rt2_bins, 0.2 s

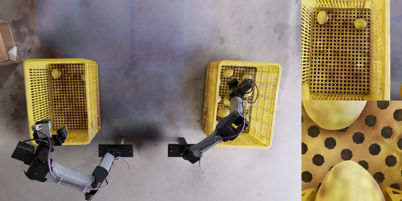R 383 -560 39, 21 -35 -91, -84 -55 1, 50. L 227 445 505, 51 5 -86, 5 -100 -2, 72. Camera 489 -1 1500, -14 0 -99, 0 -100 0

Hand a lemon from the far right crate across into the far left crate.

0 125 133 149 129 126 136 135 132 118 123 122 130 124 57
